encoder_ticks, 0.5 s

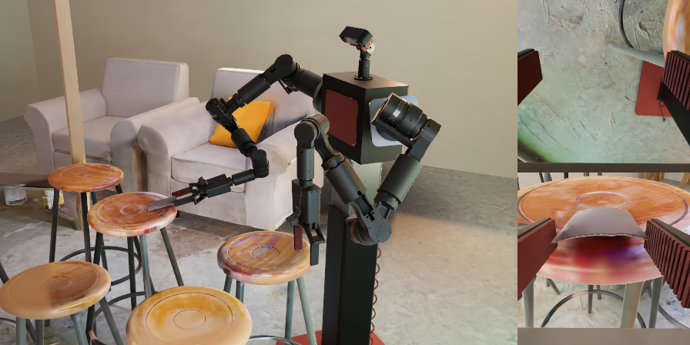R joints -42 70 9 -95 -23 99 110, 587 -244 792, 96 -13 -25, -13 -99 4, 67. L joints 51 71 -96 -112 -49 143 -51, 366 481 873, -3 2 -100, 3 -100 -2, 86. Camera 944 1676 1605, -32 -88 -34, -94 34 0
1568,2849,2148,963,1786,3177,3300,67,2632,2852,955,770,1495,3679,1473,86

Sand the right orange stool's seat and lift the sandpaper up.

1602,2775,2187,937,1883,3087,3267,26,2632,2852,955,770,1495,3679,1473,86
